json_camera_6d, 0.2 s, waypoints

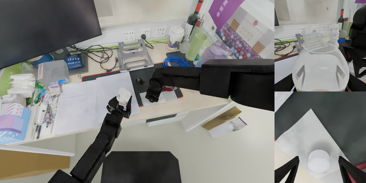R 93 22 691, 1 50 86, 38 -80 46, 74. L -59 24 591, 31 -82 48, 95 27 -16, 55. Base. Camera 629, 0 -50 -86
{"right": {"position": [0.093, 0.022, 0.691], "rotation": [-0.924, -0.328, 0.198, 0.383, -0.800, 0.462], "gripper": 0.074}, "left": {"position": [-0.059, 0.024, 0.591], "rotation": [-0.002, -0.501, -0.865, 0.950, 0.270, -0.159], "gripper": 0.055}, "base": [0.000, 0.000, 0.000]}

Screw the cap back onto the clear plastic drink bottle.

{"right": {"position": [0.094, 0.023, 0.692], "rotation": [-0.924, -0.328, 0.198, 0.383, -0.800, 0.462], "gripper": 0.076}, "left": {"position": [-0.059, 0.024, 0.591], "rotation": [-0.002, -0.501, -0.865, 0.950, 0.270, -0.159], "gripper": 0.015}, "base": [0.000, 0.000, 0.000]}
